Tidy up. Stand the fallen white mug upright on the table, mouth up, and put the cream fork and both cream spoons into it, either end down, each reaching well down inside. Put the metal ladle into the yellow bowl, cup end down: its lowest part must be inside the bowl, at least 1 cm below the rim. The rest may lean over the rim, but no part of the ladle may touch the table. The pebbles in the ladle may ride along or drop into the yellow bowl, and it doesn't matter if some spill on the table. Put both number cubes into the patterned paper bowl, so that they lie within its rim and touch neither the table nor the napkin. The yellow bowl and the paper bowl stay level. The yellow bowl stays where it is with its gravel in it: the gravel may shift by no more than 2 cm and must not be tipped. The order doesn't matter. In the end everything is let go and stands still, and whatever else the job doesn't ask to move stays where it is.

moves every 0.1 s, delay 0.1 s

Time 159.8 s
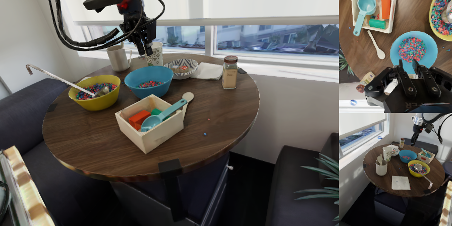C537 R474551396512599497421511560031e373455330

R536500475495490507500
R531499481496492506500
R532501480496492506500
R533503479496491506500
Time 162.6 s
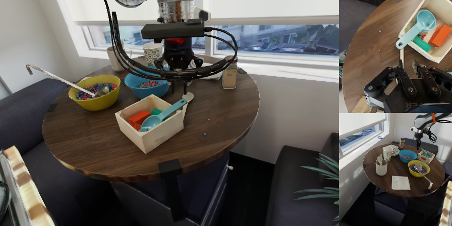C537 R497572369495598479403500523031e393467344

R504502503
R501501502
hold
R499499501
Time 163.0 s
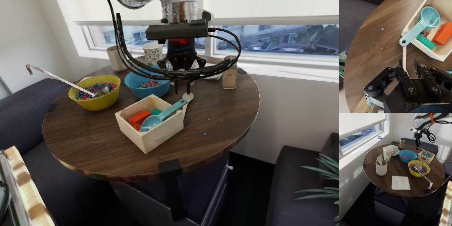C537 R499572370496598479403501523031e395469345

R498498500
R498499500
R498499500
R498499499
R498499499
R498499499
R498499499
R497510497
R497520495
R497520495
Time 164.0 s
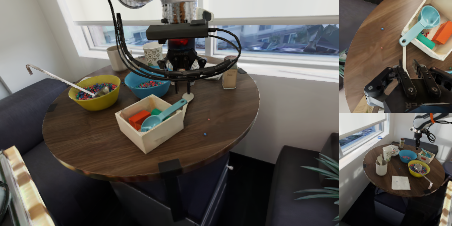C537 R499573370496598480403500523031e395469345

R498525494
R499526495
R499522496
R499521496
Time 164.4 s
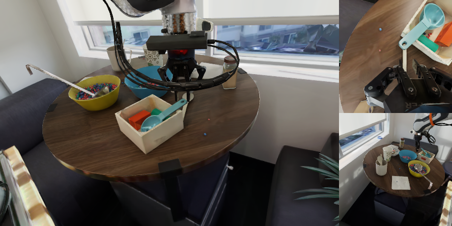C537 R499578369495598480403500523031e396469345

R499519497
R499517497
R500516498
R500513499
